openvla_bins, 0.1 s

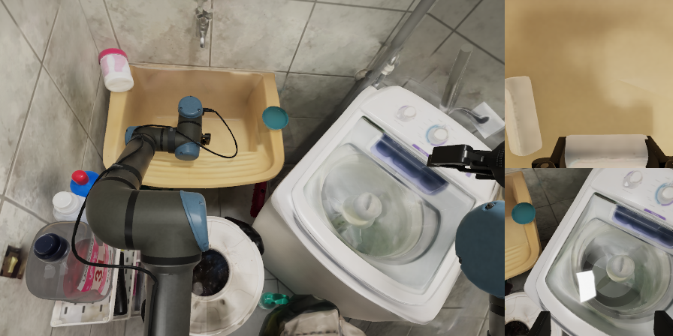R 355 -1 522, -6 3 100, 97 24 5, 88. L -243 -95 1211, -15 30 94, 99 4 15, 67. Camera 1721, 15 -42 -89

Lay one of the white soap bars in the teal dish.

128 128 128 128 128 128 255 129 126 125 128 128 128 76
